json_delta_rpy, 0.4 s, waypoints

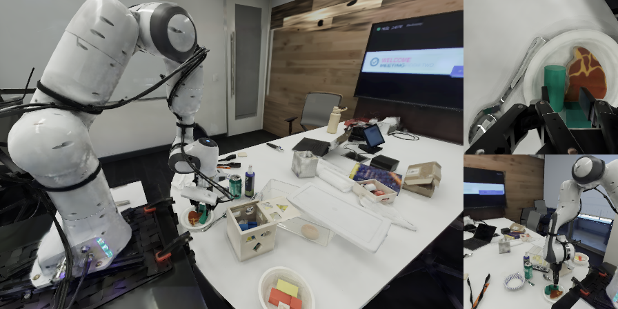R 342 96 53, -9 8 -99, -71 69 12, 40. Camera 126 -511 649, 46 77 -44, 86 -52 0

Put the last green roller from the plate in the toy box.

{"arm": {"position": {"x": 4.2, "y": 1.3, "z": -24.3}, "rotation": {"roll": 0.3, "pitch": -0.5, "yaw": -0.4}}}
